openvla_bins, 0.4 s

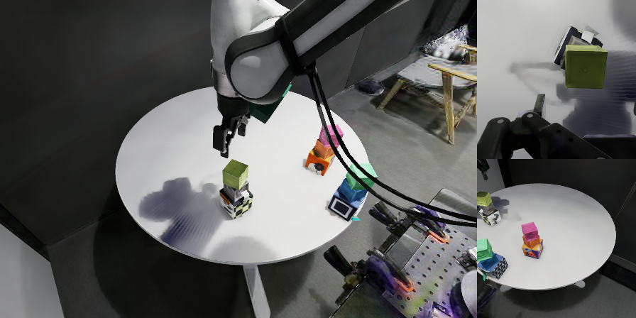R -12 -34 634, -2 69 73, -46 64 -62, 88. Camera 676, 1 -71 -70

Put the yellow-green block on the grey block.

128 129 128 127 129 128 255
